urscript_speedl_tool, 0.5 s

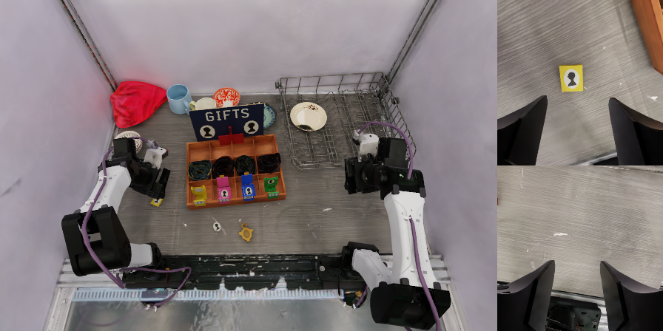R 306 782 383, -10 83 55, 98 -1 19, 48. L -341 896 418, 18 92 34, 91 -3 -40, 65. Camera 978, -2 87 50, 100 2 0

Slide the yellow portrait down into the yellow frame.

speedl(in_tool([0.000, 0.000, 0.000, 0.00, 0.00, 0.00]), a=5) # right
rq_move(108) # right
speedl(in_tool([-0.031, -0.005, 0.019, 0.03, 0.00, -0.07]), a=5) # left
rq_move(57) # left
